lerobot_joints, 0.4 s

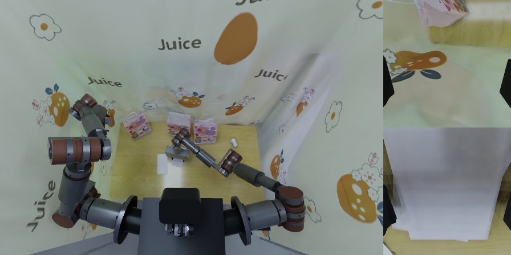R joints -51 113 58 -57 9 102 64, 327 58 26, -6 1 -100, -20 -98 1, 72. L joints 127 -108 -47 -102 125 53 137, 435 437 354, 29 0 -96, -96 1 -29, 72. Camera 1 -24 1309, 40 0 -92, 1 -100 1
{"right_j1.pos": -50.8, "right_j2.pos": 113.1, "right_j3.pos": 57.9, "right_j4.pos": -56.8, "right_j5.pos": 9.1, "right_j6.pos": 101.6, "right_j7.pos": 64.5, "right_grip.pos": 100, "left_j1.pos": 127.3, "left_j2.pos": -108.0, "left_j3.pos": -46.7, "left_j4.pos": -102.2, "left_j5.pos": 124.7, "left_j6.pos": 53.4, "left_j7.pos": 136.6, "left_grip.pos": 100}

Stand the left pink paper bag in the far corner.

{"right_j1.pos": -50.3, "right_j2.pos": 112.4, "right_j3.pos": 56.6, "right_j4.pos": -59.1, "right_j5.pos": 11.0, "right_j6.pos": 103.7, "right_j7.pos": 65.7, "right_grip.pos": 100, "left_j1.pos": 127.2, "left_j2.pos": -107.9, "left_j3.pos": -46.4, "left_j4.pos": -102.1, "left_j5.pos": 124.9, "left_j6.pos": 53.5, "left_j7.pos": 136.6, "left_grip.pos": 99}
